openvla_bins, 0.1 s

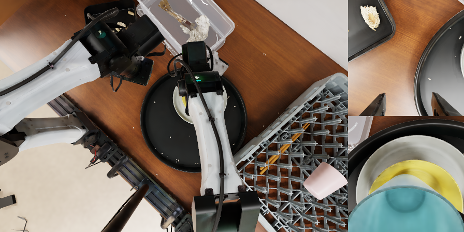R 82 -86 689, 16 -11 98, 81 59 -6, 74. L -103 -125 641, 5 -4 100, 95 29 -4, 43. Camera 769, -1 -15 -99

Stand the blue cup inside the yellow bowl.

128 128 128 128 128 128 187 128 128 128 128 128 128 121
